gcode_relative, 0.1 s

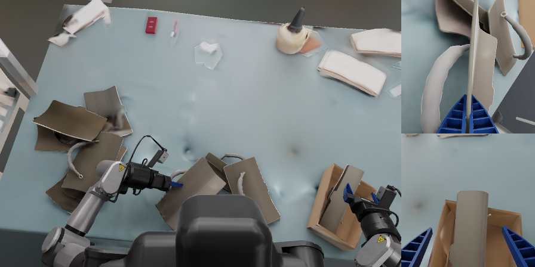R 265 -564 204, 78 -19 -60, -33 -93 -13, 89. L 311 81 112, -1 -78 -63, -36 -58 73, 3. Camera 13 16 1252, 41 -1 -91, 0 -100 1

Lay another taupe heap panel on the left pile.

T1 G91 G1 X0.0 Y0.0 Z0.0 A0.0 B0.0 C0.0 S89.3
T2 G91 G1 X-6.2 Y2.9 Z17.7 A0.5 B0.2 C-0.6 S0.0
